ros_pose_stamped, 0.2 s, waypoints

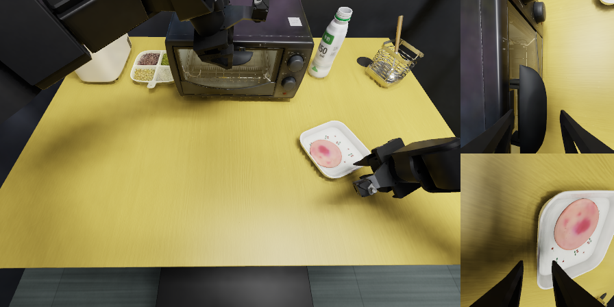R 423 -286 41, 38 17 -91, 82 41 41, 32. L 633 28 188, 29 -35 -89, -95 2 -32, 51. Base. Camera 217 25 470, 50 -1 -87, 0 -100 1
right_pose: {position: {x: 0.4227, y: -0.2858, z: 0.0413}, orientation: {x: 0.517, y: 0.830, z: 0.175, w: 0.119}}
right_gripper: {position: 0.0316}
left_pose: {position: {x: 0.6333, y: 0.0281, z: 0.1881}, orientation: {x: 0.659, y: -0.715, z: 0.233, w: 0.010}}
left_gripper: {position: 0.0511}
base: {forward: 0.0000, left: 0.0000, turn_left: 0.000}

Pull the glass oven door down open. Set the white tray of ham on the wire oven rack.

right_pose: {position: {x: 0.4257, y: -0.2808, z: 0.0285}, orientation: {x: 0.515, y: 0.831, z: 0.175, w: 0.115}}
right_gripper: {position: 0.0249}
left_pose: {position: {x: 0.6399, y: 0.0305, z: 0.1807}, orientation: {x: 0.664, y: -0.706, z: 0.244, w: -0.012}}
base: {forward: 0.0000, left: -0.0001, turn_left: 0.000}
